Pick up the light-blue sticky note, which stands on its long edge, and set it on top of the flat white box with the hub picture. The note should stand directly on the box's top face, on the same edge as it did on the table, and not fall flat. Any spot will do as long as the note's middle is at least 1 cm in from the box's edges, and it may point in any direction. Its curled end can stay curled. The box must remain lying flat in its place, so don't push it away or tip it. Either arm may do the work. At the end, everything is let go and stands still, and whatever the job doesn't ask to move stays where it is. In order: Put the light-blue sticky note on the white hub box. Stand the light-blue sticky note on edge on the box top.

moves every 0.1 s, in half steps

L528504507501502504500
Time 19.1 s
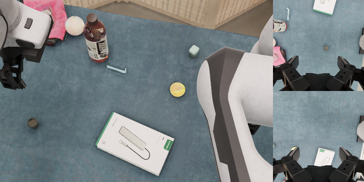C566 R561679317499600497482497402085e541593202 L443678342501600500480500402085e418593226

L558508515501502506500
L582512520502504508500
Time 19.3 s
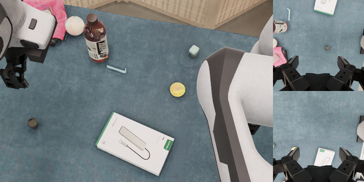C566 R561679317499600497482497402085e541593202 L445678342499600502479502402085e418593226

L595526528500504510500
L601538537498504509500
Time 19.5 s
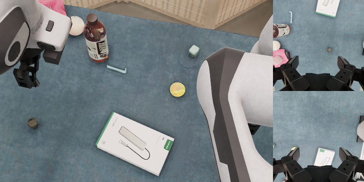C566 R561679317499600497482497402085e541593202 L452678344496600504477503403085e419592228

L597548544496502509500
L590558549496502509500
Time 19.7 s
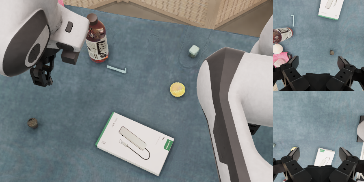C566 R561679317499600497482497402085e541593202 L458681346494600505476504403085e421590233

L584564554496502509500
L579566556496502511500
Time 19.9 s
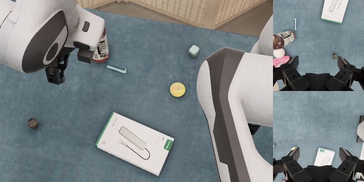C566 R561679317499600497482497402085e541593202 L464685349492600506475504403085e424588240

L571572557496502513500
L565574558496504513500
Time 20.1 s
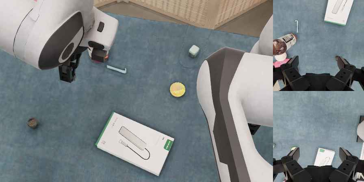C566 R561679317499600497482497402085e541593202 L469689352490599506474503403085e427586247

L561576559498504513500
L555582560498504513500
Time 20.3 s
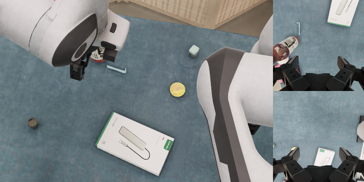C566 R561679317499600497482497402085e541593202 L473694356487599506473503404085e429585254

L551584561498504513500
L549586560498502513500
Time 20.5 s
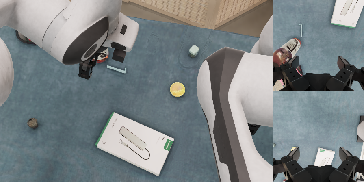C566 R561679317499600497482497402085e541593202 L477699359485599507471502404085e432585262

L545590560498502513500
L541594561500502512500
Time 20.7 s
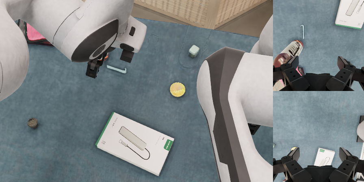C566 R561679317499600497482497402085e541593202 L480704362481598508470502404085e434586270

L539594561500502510500
L536598558500502510500
